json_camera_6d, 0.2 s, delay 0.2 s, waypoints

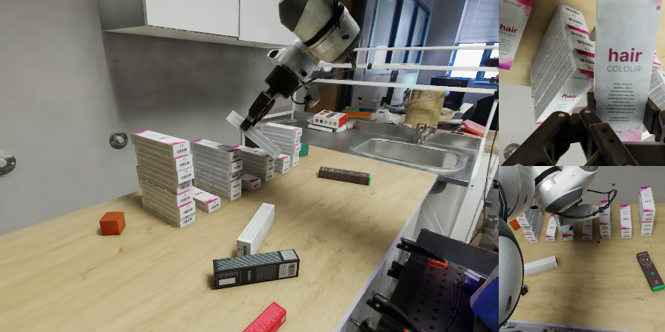R -6 -103 694, -62 76 17, -15 10 -98, 46. Camera 365, 2 -94 -35
{"arm": {"position": [-0.006, -0.103, 0.694], "rotation": [0.767, 0.640, -0.047, -0.146, 0.103, -0.984], "gripper": 0.046}}

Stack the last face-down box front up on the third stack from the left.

{"arm": {"position": [-0.065, -0.124, 0.734], "rotation": [0.834, 0.423, -0.356, -0.453, 0.155, -0.878], "gripper": 0.006}}
